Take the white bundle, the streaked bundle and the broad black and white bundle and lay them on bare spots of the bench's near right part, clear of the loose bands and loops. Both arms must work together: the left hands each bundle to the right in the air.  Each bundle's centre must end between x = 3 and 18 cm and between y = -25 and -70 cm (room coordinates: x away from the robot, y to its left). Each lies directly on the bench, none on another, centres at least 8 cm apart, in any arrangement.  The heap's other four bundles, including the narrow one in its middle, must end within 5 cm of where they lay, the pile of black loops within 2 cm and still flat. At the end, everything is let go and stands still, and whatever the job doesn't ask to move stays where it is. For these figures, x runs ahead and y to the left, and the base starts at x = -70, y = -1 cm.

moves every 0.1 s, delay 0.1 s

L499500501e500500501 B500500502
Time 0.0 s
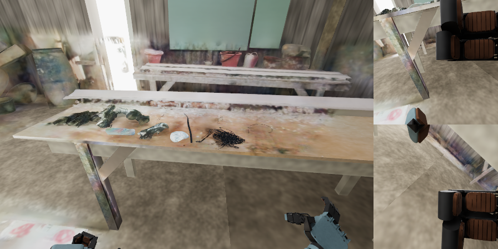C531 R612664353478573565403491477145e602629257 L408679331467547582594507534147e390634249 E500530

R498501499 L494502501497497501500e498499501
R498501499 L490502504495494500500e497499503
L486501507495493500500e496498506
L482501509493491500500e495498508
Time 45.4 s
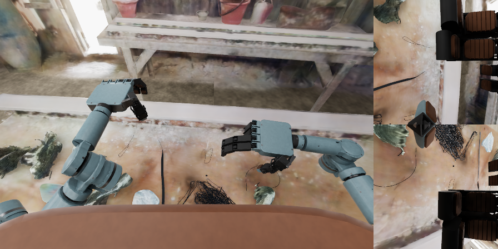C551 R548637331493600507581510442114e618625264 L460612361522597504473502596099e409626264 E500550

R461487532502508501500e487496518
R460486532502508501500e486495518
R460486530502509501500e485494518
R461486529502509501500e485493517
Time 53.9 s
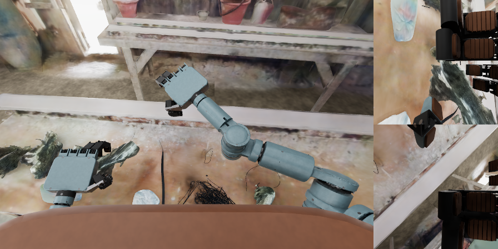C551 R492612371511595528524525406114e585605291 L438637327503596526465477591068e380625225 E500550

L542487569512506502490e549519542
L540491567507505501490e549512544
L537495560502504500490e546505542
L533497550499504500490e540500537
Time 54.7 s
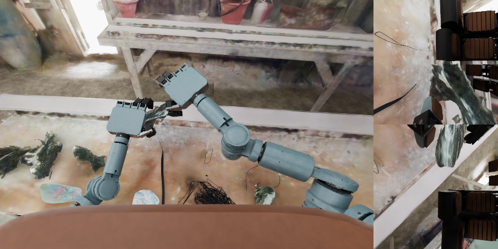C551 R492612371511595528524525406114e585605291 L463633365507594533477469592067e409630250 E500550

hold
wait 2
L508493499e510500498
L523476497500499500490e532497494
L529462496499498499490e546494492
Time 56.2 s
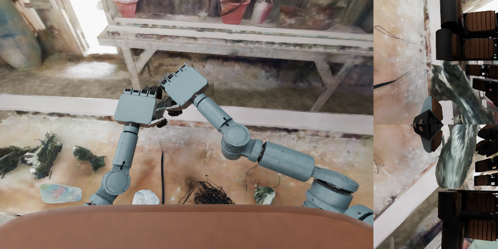C551 R492612371511595528524525406071e585605291 L473619364507594533475469592067e424628248 E500550

R500501500500500500460
R500501500500500500460
R500500500500500500460
R500500500500500500460
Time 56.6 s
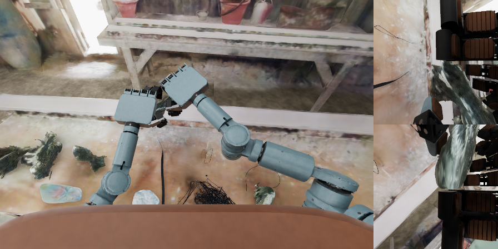C551 R492612371511595528524525406054e585605291 L474619364507594533475469592067e424628248 E500550

R500501500500500500460
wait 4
L500501500500500500538
L500501500500500500538
L501500500500500500526
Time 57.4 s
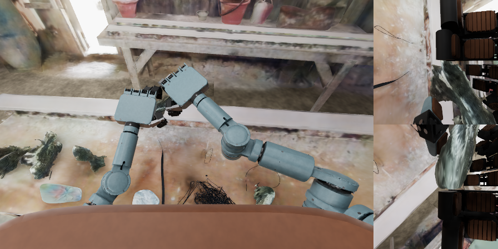C551 R492613371511595528524525406053e585605291 L473619364507594533475469592089e424628248 E500550

hold
hold
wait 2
L489489493
L478478486
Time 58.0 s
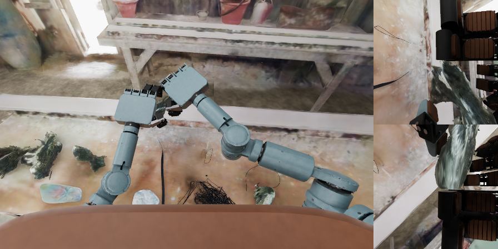C551 R492613371511595528524525406053e585605291 L472617363506594533476469592092e425628246 E500550

L478478486
L481481488
L485485491500499499538
L488488493500499499537
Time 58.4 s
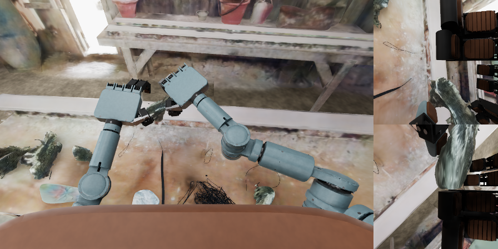C551 R492613371511595528524525406053e585605291 L463609358507594534475469592115e427628239 E500550

L494494496500500500514
hold
hold
hold
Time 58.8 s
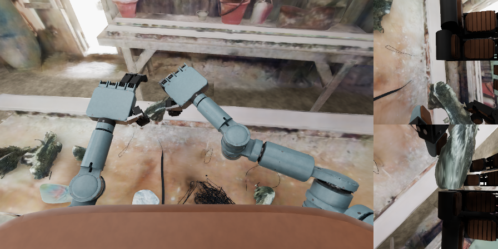C551 R492612371511595528524525406053e585605291 L462607357507594534475469592128e429627237 E500550

R501501500e501501500
R503503500499499500490e503503499
R506507501498498500490e506505498
R510510502497498501490e508507497
R514513503496497501490e511509495
R517515503495497501490e513510494
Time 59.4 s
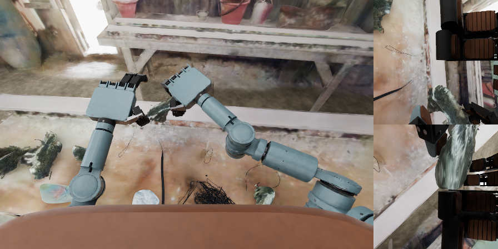C551 R495615372509596525528522406053e589607290 L462607357507594534475469592128e429627237 E500550

R521517502495497502490e515511492
R525520501494496502490e517513490
R529522501494495502490e518513489
R531522498494495503490e520514487
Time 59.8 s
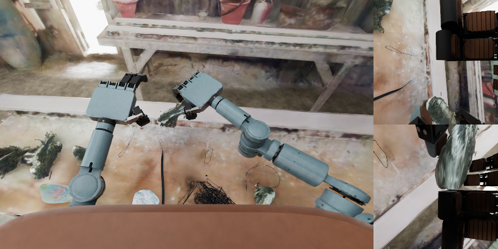C551 R505623372504598517534515407052e596612286 L462607357507594534475469592128e429627237 E500550

R538523497495496501490e521514485
R541524494495495502490e522514482
R544524492496495502490e521515479
R545524487495495503490e523513479
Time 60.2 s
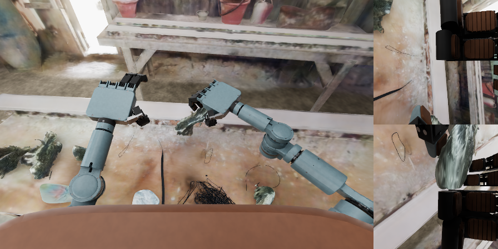C551 R522633370501599511541510409052e605618279 L462607357507594534475469592128e429627237 E500550

R549524483496495502490e524512477
R552523480496495502490e523511475
R553521476496495502490e523509475
R554519473498495501490e523508474
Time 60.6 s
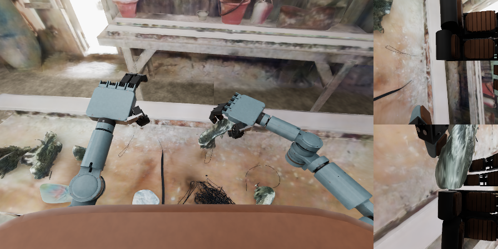C551 R544642361497600505549506413052e615622269 L462607357507594534475469592128e429627237 E500550

R555519470498495500490e521506473
R554517467498495500490e521504474
R552514464498495500490e520503473
R551512462498496500490e519502473
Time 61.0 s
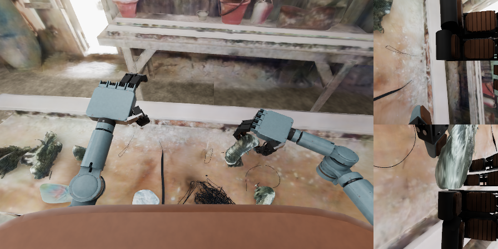C551 R567649346496600503557505418052e624624257 L462607357507594534475469592128e429627237 E500550

R548509462499496499490e517500474
R545507460499495499490e516499476
R542505461499495499490e515498478
R538503462499496499490e513497479
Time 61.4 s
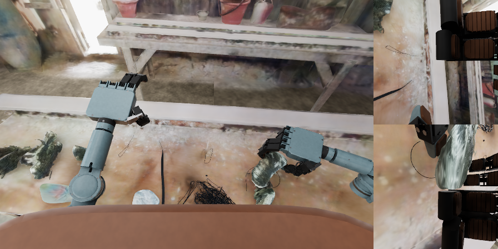C551 R587652328497600501563503423052e631624247 L462607357507594534475469592128e429627237 E500550

R534502464499496499490e512497480
R530501467499496499490e510496483
R526500471500497499490e509497485
R521499475500498498490e507497487
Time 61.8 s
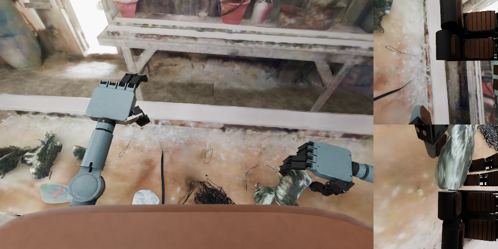C551 R600652314498600500568502427052e636623240 L462607357507594534475469592128e429627237 E500550

R517499480499498499490e506497490
R512499486e504498494
R506500492500499499490e502499496
R502501497e501500499
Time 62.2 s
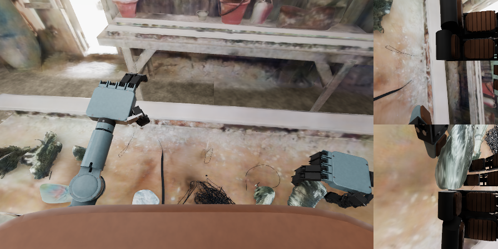C551 R605651307499600500570500428052e637622236 L462607357507594534475469592128e429627237 E500550

hold
hold
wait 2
R500506499
R499512498500499500490
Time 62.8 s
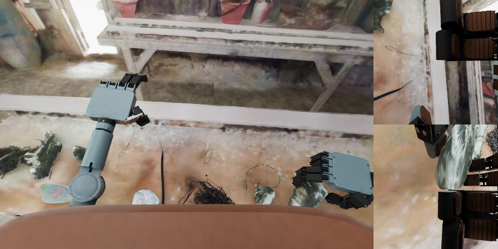C551 R606653307500600500570500429051e637622236 L462607357507594534475469592128e429627237 E500550

R499513498
R499513498500499500490
R499513498
R499513498500498500490
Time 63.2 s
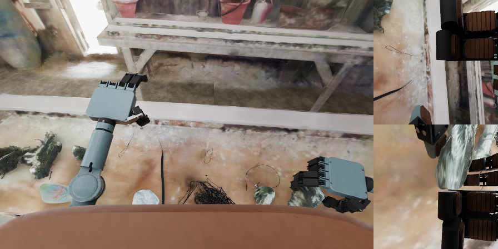C551 R605659306500600500571500429051e637622237 L462607357507594534475469592128e429627237 E500550

R499513498
R499513499500499500490
R499514498
R499512498500499501490
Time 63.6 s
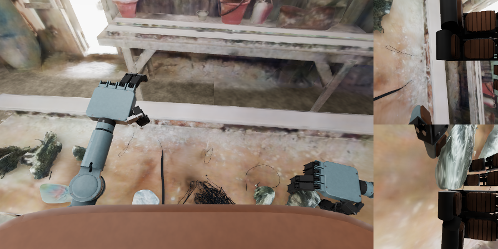C551 R605664305500600501572500431051e636622238 L462607357507594534475469592128e429627237 E500550

R499506499500499500540
R500501500500500500540
R500501500500500500536
R500501500500500500512
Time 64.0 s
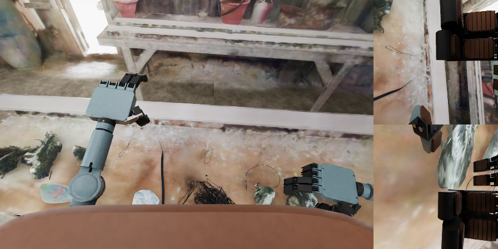C551 R605666305500600501573500432084e636622239 L462607357507594534475469592128e429627237 E500550

R500500500500500500505
hold
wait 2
R500485500
R500471500
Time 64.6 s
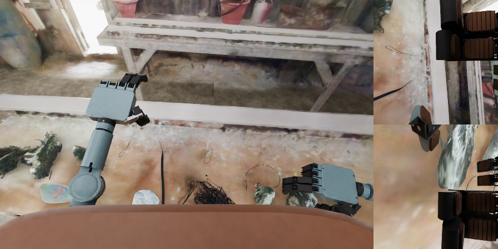C551 R604663304500600500573500432087e637622238 L462607357507594534475469592128e429627237 E500550

R500460500
R501452500
R501461501502500499540
R501471501502500499540
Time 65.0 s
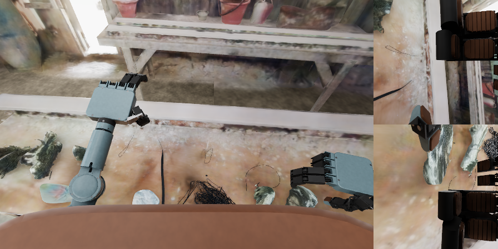C551 R604645305500600501573501432112e639621236 L462607357507594534475469592128e429627237 E500550

R500485500500499500531
R500497500500500500518
R500501500500500500507
hold
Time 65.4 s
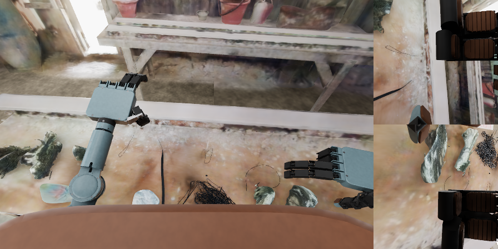C551 R604641304500600501573501432142e640620236 L462607357507594534475469592128e429627237 E500550

hold
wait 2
L498502503e500501502
L491504510500499504500e499501507
L480508519499497510500e500501514
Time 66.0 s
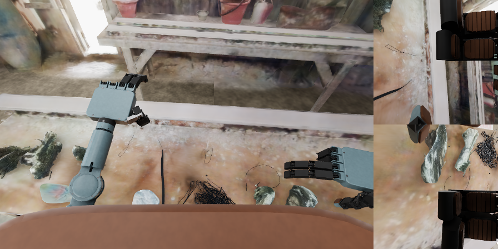C551 R604641304500600501573501432142e640620236 L460608358505594533475469592128e429627239 E500550

L470512527498495512500e499501521
L459515534496493513500e497500527
L445518538494491515500e496499533
L429520538491488516500e495497536
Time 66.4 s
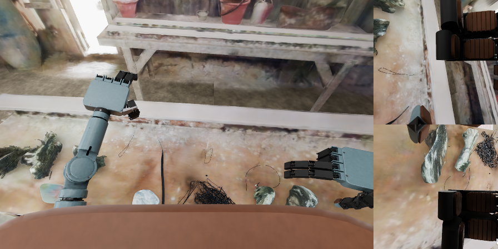C551 R604641304500600501573501432142e640620236 L442615373481595526472469591128e428627250 E500550

L418521535488485512500e494494539
L406521528486482510500e493492541
L400522517484480506500e491489541
L398521504483478501500e491486540
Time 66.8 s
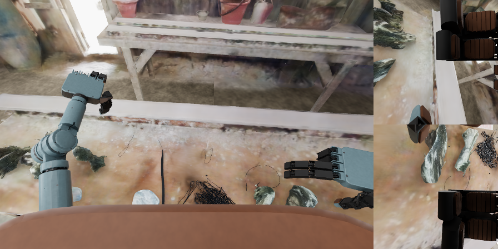C551 R604641304500600501573501432142e640620236 L402626384464593497452485587128e425623267 E500550

L402520491483477498500e491484539
L413520480483477494500e490482536
L425520472485477490500e490481533
L440517468487478489500e491482528
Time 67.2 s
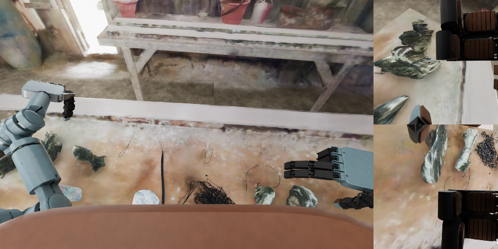C551 R604641304500600501573501432142e640620236 L363636376480590461425512565128e421616282 E500550

L456516467489481488500e491483523
L470513472492485489500e493486518
L481509479494489492500e495489513
L491505488497494495500e497494507
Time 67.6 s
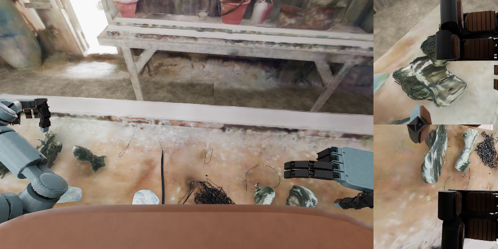C551 R604641304500600501573501432142e640620236 L349643364506585447416532543128e418610291 E500550

L497502496e499498502
hold
hold
hold
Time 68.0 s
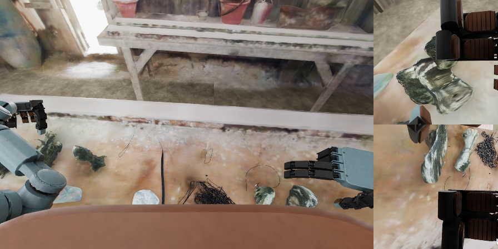C551 R604641304500600501573501432142e640620236 L348643362508584446415534541128e417610291 E500550

hold
L501514500e500507494
L504538498500502500500e500518483
L505543494e500519481
L502523495e500510490
L500505499
